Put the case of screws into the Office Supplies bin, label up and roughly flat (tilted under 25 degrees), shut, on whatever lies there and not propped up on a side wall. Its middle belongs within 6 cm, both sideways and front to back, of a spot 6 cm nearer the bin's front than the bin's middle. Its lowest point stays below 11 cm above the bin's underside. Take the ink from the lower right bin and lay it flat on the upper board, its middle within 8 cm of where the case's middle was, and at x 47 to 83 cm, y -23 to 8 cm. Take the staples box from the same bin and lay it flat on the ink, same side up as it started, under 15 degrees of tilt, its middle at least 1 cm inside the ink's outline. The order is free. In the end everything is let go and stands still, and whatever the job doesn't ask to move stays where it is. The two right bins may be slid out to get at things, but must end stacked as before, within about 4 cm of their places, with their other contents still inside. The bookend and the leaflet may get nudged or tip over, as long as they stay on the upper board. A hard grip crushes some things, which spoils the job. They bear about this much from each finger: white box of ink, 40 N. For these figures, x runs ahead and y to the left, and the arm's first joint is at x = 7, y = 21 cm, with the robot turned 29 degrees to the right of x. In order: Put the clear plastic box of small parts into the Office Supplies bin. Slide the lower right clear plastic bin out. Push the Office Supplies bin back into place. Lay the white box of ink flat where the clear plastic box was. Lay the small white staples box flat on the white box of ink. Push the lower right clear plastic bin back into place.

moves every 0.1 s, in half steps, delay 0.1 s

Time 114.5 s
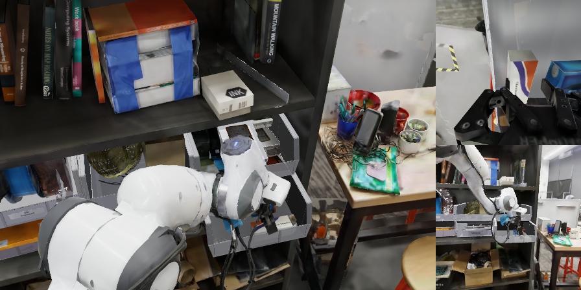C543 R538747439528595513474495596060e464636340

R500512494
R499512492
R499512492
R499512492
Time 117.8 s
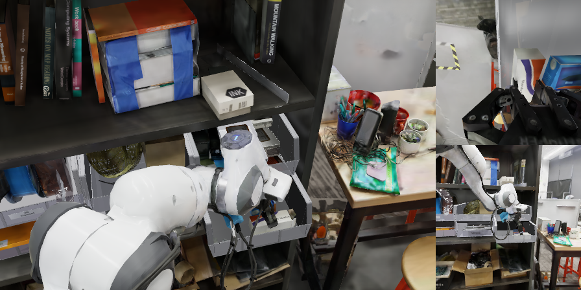C543 R538741437528595512473496596035e462635336

R502506504
R502504504
R502500504
R502498504
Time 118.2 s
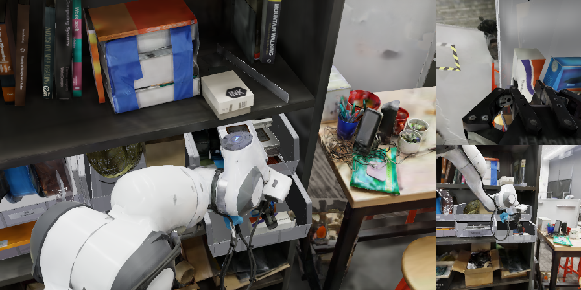C543 R538743437528595512473496596035e462635337

R502498506
R502498504
R502498504
hold
hold
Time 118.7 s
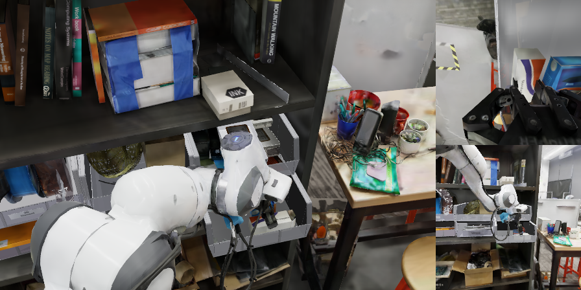C543 R538742437528595512473496596035e462635337

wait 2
R502482494
R505462488
R505430478
R506402466
R496380444498494500490
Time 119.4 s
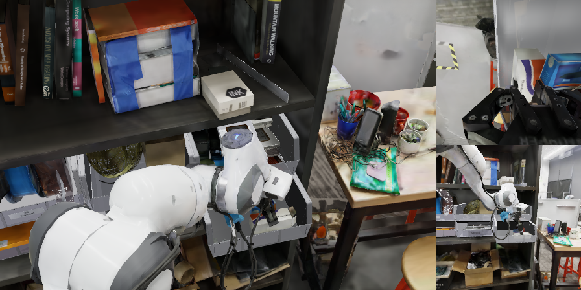C543 R538739437529595513473494596035e461634335

R485368429498488500490
R470364412500480498490
R456366399500474498490
R447368394500468498490
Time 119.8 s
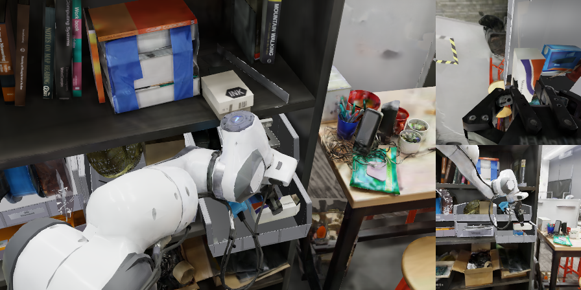C543 R538720432529594516467494594034e457631324

R443370396500464498490
R443366412504458496490
R448364431506452496490
R453366449506450496490
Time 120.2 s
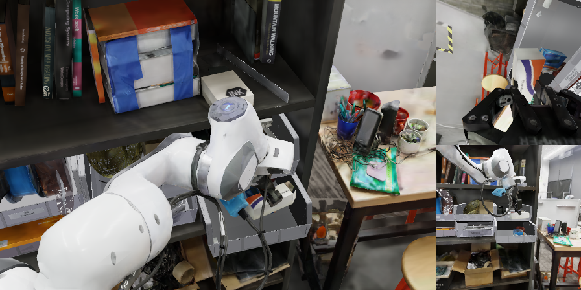C543 R532699421528593523449494586034e449630306

R460370461506448496490
R468370472506446496490
R473368480508446497490
R477366484506446496490
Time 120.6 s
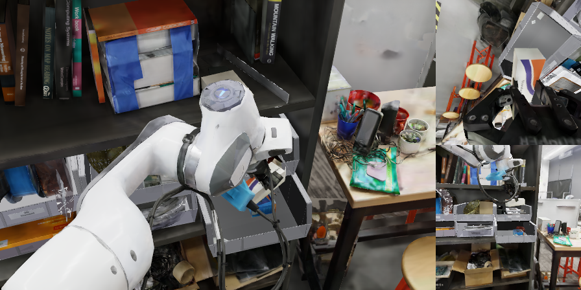C543 R527679417524591535428493569034e446632294

R479366485506446496490
R479364487506446496490
R479362489506446496490
R481362489506446496490
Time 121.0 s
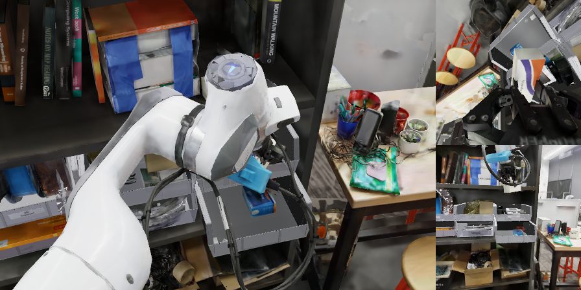C543 R523659415516588545412492547034e449633289

R483362489506448496490
R484364493506448496490
R486366497504448494490
R484384529502450494490
